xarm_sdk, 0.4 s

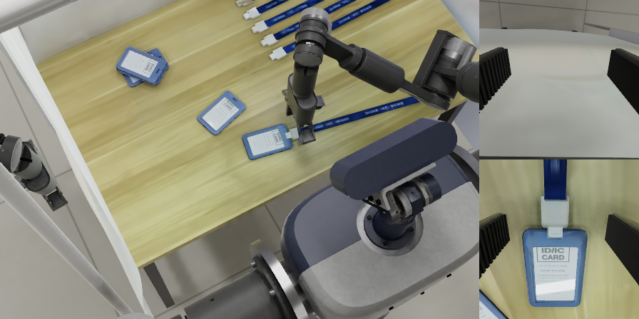R 382 -122 41, -1 -1 -100, -98 18 1, 72. L 455 422 226, 25 -2 -97, 97 6 25, 74. Camera -137 310 1518, 32 -17 -93, -48 -88 0
right.set_servo_cartesian([382.4, -121.9, 40.7, 179.6, -0.4, -100.5])
right.set_gripper_position(822)
left.set_servo_cartesian([454.9, 422.2, 225.8, 165.8, 2.0, 93.1])
left.set_gripper_position(842)

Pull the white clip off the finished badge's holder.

right.set_servo_cartesian([384.3, -123.6, 18.8, 179.6, -0.3, -100.6])
right.set_gripper_position(850)
left.set_servo_cartesian([453.8, 419.9, 225.8, 165.8, 2.0, 92.9])
